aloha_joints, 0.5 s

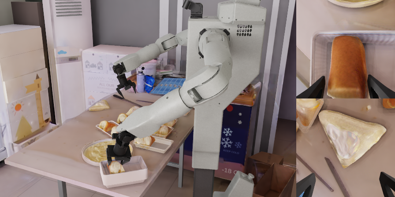R joints -69 -52 92 86 9 -10 91, 533 -322 149, -33 -15 -93, 84 39 -36, 88. L joints -7 88 -30 -98 28 10 32, 445 512 103, 32 -27 -91, -89 -41 -19, 59. Camera 124 1788 903, 12 -93 -34, -99 -13 0
[-0.130, 1.528, -0.521, -1.705, 0.486, 0.178, 0.555, 0.65, -1.201, -0.913, 1.601, 1.496, 0.153, -0.167, 1.595, 0.98]

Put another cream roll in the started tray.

[-0.131, 1.724, -0.535, -1.852, 0.622, 0.158, 0.517, 0.67, -1.205, -0.907, 1.602, 1.488, 0.152, -0.162, 1.604, 1.00]
